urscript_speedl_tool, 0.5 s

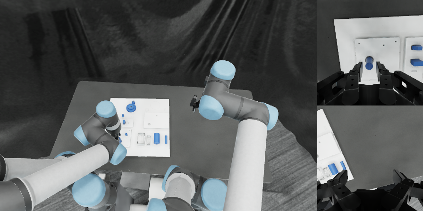R 210 749 436, -1 100 1, 93 1 -35, 85. L -220 954 410, -1 100 0, 5 1 100, 27. Camera 1032, 0 84 54, 100 0 0

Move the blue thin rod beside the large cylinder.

speedl(in_tool([-0.029, -0.095, 0.103, -0.01, 0.00, -0.83]), a=5) # right
rq_move(6) # right
speedl(in_tool([0.029, 0.051, 0.000, -0.05, -0.09, 1.24]), a=5) # left
rq_move(120) # left
